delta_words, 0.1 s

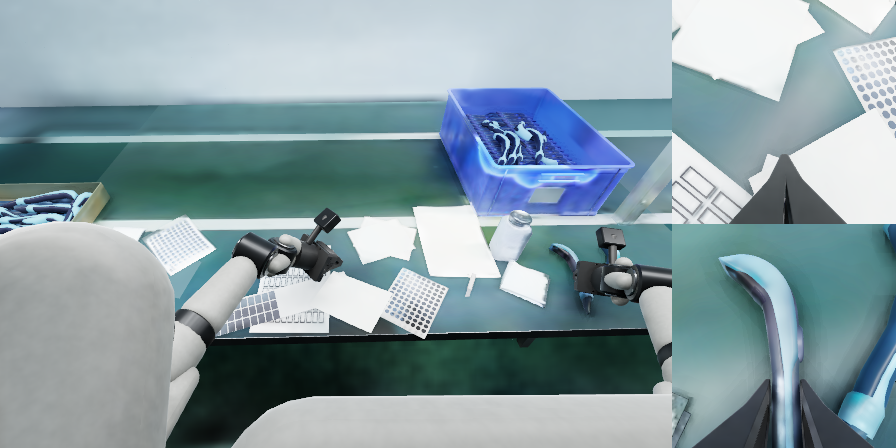R 573 634 474, 16 74 65, 97 -1 -23, 19. L 2 598 489, 69 64 34, 57 -19 -80, 0. Base. Camera 652, 0 70 72, 100 1 0

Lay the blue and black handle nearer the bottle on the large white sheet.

R up 2 close 8 L right 0 tipaway 0 B500500500
